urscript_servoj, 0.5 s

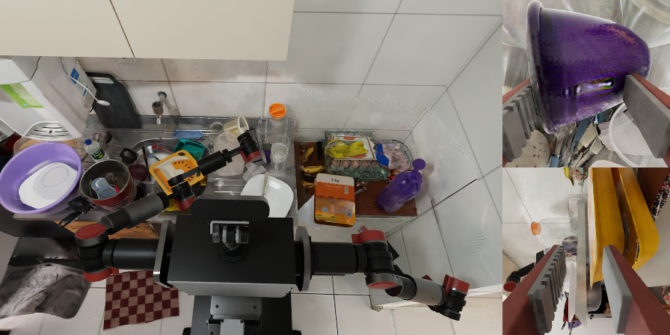R joints 83 -31 -143 -49 35 -81 114, 212 -526 87, 85 52 -1, -1 1 -100, 24. L joints -140 -123 148 -44 -15 73 14, 533 -83 194, 35 -25 -90, -92 -25 -29, 50. Camera -166 -41 1321, 48 0 -88, 2 -100 1
servoj([1.4471, -0.5360, -2.4994, -0.8524, 0.6169, -1.4062, 1.9940]) # right
rq_move(167) # right
servoj([-2.4439, -2.1474, 2.5768, -0.7716, -0.2677, 1.2814, 0.2423]) # left
rq_move(75) # left

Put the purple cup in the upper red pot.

rq_move(170) # right
servoj([-2.4502, -2.1424, 2.5687, -0.7987, -0.2707, 1.3112, 0.2426]) # left
rq_move(205) # left
